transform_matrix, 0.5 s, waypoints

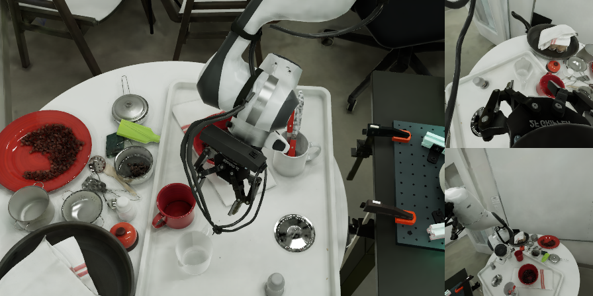R 531 90 155, 34 61 -72, 89 -46 3, 84. Camera 441 567 1132, 8 -53 -84, -99 -14 0
matrix: 0.317 0.887 0.336 0.531 0.649 -0.461 0.605 0.090 0.692 0.026 -0.721 0.155; gripper: 0.084

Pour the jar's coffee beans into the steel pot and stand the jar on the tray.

matrix: 0.322 0.892 0.318 0.519 0.633 -0.452 0.628 0.091 0.704 0.000 -0.710 0.164; gripper: 0.083
